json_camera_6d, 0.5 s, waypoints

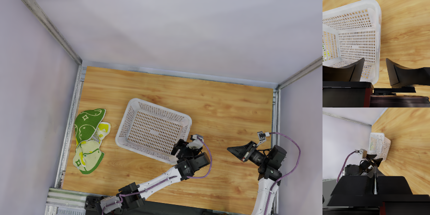R 323 191 1175, -73 -54 42, 41 15 90, 0. L 107 203 1290, -1 -52 85, 91 34 22, 70. Camera 1414, 0 -21 -98
{"right": {"position": [0.323, 0.191, 1.175], "rotation": [0.550, -0.827, -0.111, 0.405, 0.148, 0.902], "gripper": 0.000}, "left": {"position": [0.107, 0.203, 1.290], "rotation": [0.408, -0.782, -0.472, 0.913, 0.343, 0.220], "gripper": 0.070}}

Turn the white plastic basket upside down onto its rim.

{"right": {"position": [0.323, 0.191, 1.175], "rotation": [0.550, -0.828, -0.110, 0.405, 0.149, 0.902], "gripper": 0.000}, "left": {"position": [0.111, 0.185, 1.328], "rotation": [0.415, -0.773, -0.481, 0.910, 0.365, 0.198], "gripper": 0.057}}
